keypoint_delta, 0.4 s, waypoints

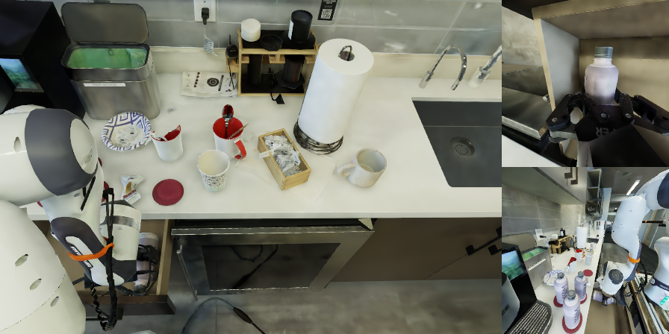R -266 994 324, 31 95 5, -95 31 -4, 65. Camera 1047, 4 82 56, 100 -5 0

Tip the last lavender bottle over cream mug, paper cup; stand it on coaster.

R502498502461513495538488500
